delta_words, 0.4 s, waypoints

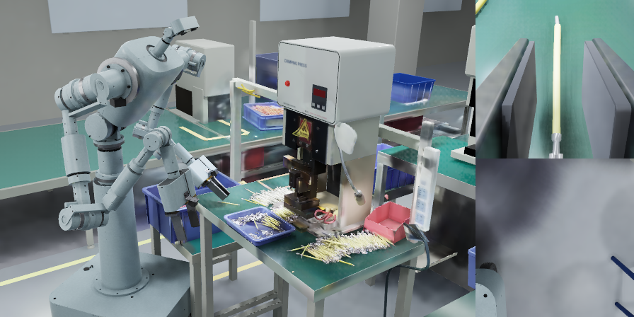R -153 740 1389, 22 97 -10, -34 -2 -94, 88. L -53 816 1820, 72 64 -27, -36 0 -93, 19. Camera 853, 0 34 94, 100 0 0

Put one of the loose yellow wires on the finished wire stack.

R left 2 near 2 close 1 L down 17 tipaway 0 close 1
